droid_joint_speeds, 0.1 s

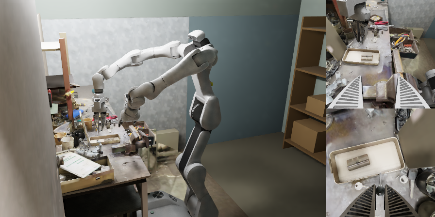R joints 11 -25 -96 -60 30 -47 57, 493 -119 63, 6 18 -98, 95 -31 0, 19. L joints -45 58 146 -85 -64 -12 -57, 380 163 193, 1 -70 -72, -100 -1 0, 75. Base. Camera 737 1709 863, -33 -88 -34, -94 35 0

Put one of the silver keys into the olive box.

[-0.09, 0.15, 0.15, 0.28, 0.07, 0.15, -0.07, 0.88, 0.00, 0.00, 0.00, 0.00, 0.00, 0.00, 0.00, 0.37, 0.000, 0.000, 0.00]
